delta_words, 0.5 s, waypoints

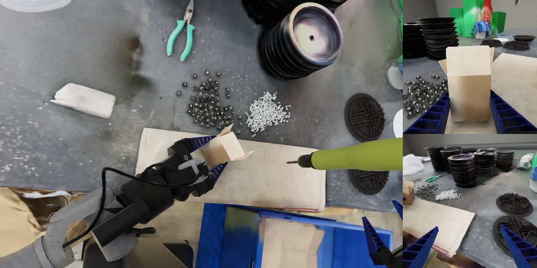R 638 561 -78, -32 28 91, 95 4 32, 103. L 269 648 63, 86 8 51, 51 0 -86, 58. Camera 698, 33 93 14, 94 -33 0

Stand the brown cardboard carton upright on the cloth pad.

L left 9 down 6 near 5 tipaway 0 close 4
